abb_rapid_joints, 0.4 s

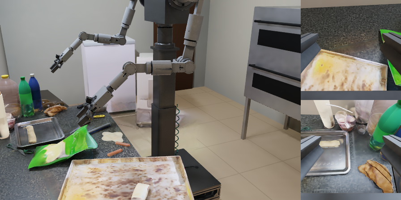R joints 108 -84 -65 -80 12 52 -9, 745 -447 390, 73 0 -68, 2 -100 2, 74. L joints 77 97 -96 -81 9 44 -13, 700 430 345, 74 -7 -67, -8 -100 2, 74. Torso joints 381. Base. Camera 861 1677 890, -37 -86 -34, -92 39 0
T_ROB_R: MoveAbsJ [107.8,-84.2,-65.4,-79.9,11.8,52.4,-9.3], vmax, fine, tool0;
T_ROB_R: g_MoveTo 74.2;
T_ROB_L: MoveAbsJ [76.9,97.1,-95.7,-80.5,8.9,43.6,-13.4], vmax, fine, tool0;
T_ROB_L: g_MoveTo 74.2;
Set_torso [381.0];
Set_base [0.0,0.0,0.0];

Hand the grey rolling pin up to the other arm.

T_ROB_L: MoveAbsJ [74.8,98.2,-92.6,-74.6,0.6,44.3,0.6], vmax, fine, tool0;
Set_base [-0.1,0.0,0.0];
